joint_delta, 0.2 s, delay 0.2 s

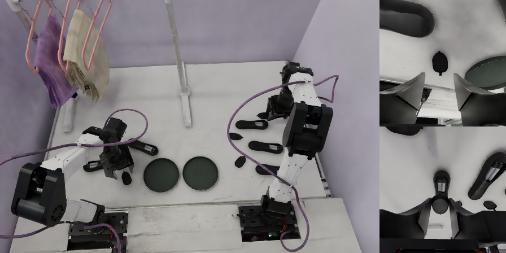R joints -14 116 96 -69 4 79, 383 -378 89, 1 -7 -100, -100 5 -2, 33. L joints -19 81 46 -53 -2 -41, 179 226 47, 5 2 -100, 36 -93 0, 56. Camera -166 -26 967, 50 -1 -86, -5 -100 -1

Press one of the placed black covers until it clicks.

R501503436580501495489 L505528465582498495501
